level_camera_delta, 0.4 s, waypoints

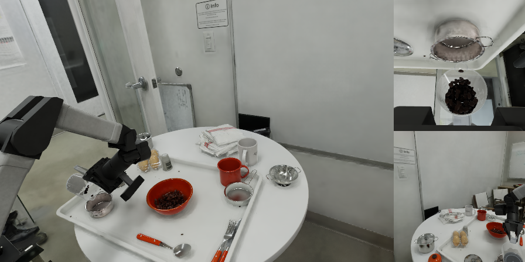R -425 422 625, -75 62 22, -30 -3 -95, 22. Camera 592, -6 44 89, 99 14 0

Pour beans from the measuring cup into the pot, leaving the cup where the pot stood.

R505502505505499507478
